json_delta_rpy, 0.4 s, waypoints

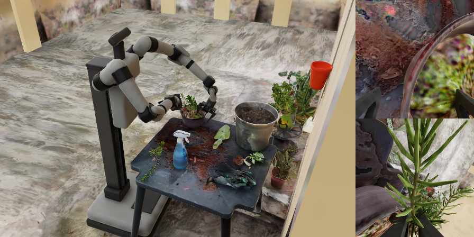R 220 278 140, -3 71 -70, -35 65 67, 10. L 385 279 81, -37 -32 -87, -93 11 36, 81. Camera 807 -1468 1299, -26 78 -56, 95 32 0

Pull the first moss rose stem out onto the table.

{"right": {"position": {"x": -17.1, "y": 9.1, "z": 47.9}, "rotation": {"roll": 1.3, "pitch": 0.4, "yaw": 0.7}, "grip": 0.09}, "left": {"position": {"x": -6.6, "y": 1.4, "z": -9.1}, "rotation": {"roll": 1.1, "pitch": 0.6, "yaw": 0.0}, "grip": 0.89}}
